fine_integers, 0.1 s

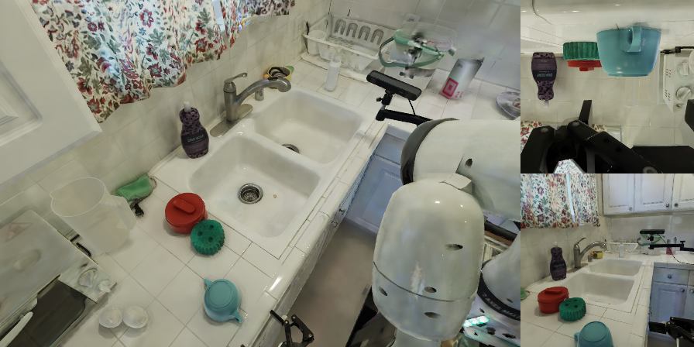R 423 373 86, 96 -16 -21, 17 99 0, 89. Camera 344 476 766, 36 -54 -76, -83 -56 0
42323,37299,8564,1481,17728,-1220,8859

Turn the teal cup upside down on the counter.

42412,37640,8778,1474,17767,-1189,8858
